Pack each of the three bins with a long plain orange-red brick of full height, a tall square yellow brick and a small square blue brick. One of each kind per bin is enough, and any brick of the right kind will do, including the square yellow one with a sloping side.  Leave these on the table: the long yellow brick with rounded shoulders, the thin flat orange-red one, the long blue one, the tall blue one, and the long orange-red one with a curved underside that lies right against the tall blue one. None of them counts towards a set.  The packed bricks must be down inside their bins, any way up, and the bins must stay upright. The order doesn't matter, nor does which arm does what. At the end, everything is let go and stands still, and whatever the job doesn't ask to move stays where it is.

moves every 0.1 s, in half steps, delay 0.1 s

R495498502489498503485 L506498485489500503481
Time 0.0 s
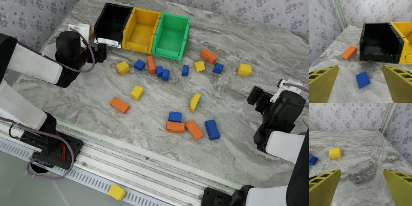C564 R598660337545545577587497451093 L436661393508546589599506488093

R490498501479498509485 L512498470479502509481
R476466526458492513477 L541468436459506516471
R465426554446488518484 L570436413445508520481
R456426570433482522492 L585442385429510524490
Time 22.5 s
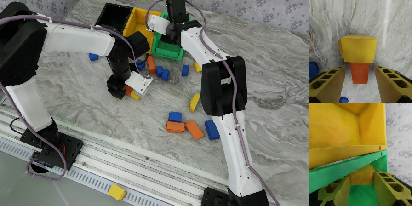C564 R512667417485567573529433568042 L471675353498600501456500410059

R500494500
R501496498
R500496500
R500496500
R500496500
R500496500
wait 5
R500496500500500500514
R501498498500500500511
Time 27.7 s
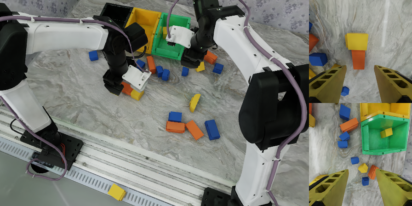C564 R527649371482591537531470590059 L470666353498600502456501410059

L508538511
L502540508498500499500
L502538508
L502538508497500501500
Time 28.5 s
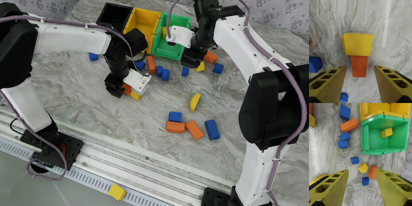C564 R527649371482591537531470590059 L470672353498600502457501410059

L502524505
L503522506
L503522506
L503522506
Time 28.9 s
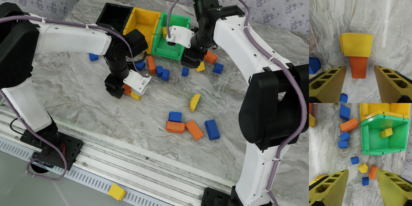C564 R527649371482591537531470590059 L470673353498600502457501410059

L503518504
L501508503
hold
hold
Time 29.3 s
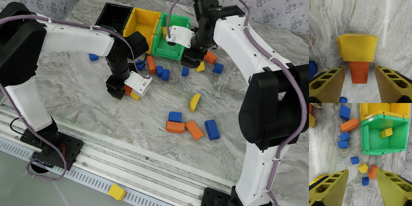C564 R527649371482591537531470590059 L470675353498600501457500410059

hold
hold
hold
L500500500497502501460
L500500500497500501460
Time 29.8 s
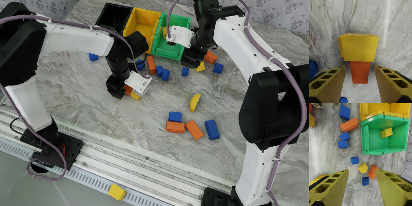C564 R527649371482591537531470590059 L470675354498600502457500410050

L500500500499500502478
L500500500499500502488
L500500500499500502488
L500500500499500502488
R491504492495500502500 L492488493495500504490
R480508482486498504500 L486478488493500508490
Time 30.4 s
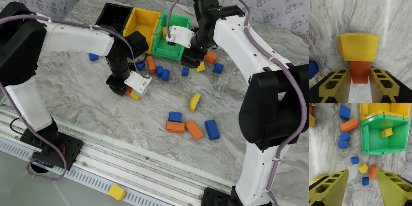C564 R527649371482591537531470590059 L470675354497600501457500410031

R449534455466494511500 L481434489493500508490
R420558430447492516500 L480394495494500506490
R415568431445492517500 L483362548503496495490
R419580432445492517500 L479344591511492485490
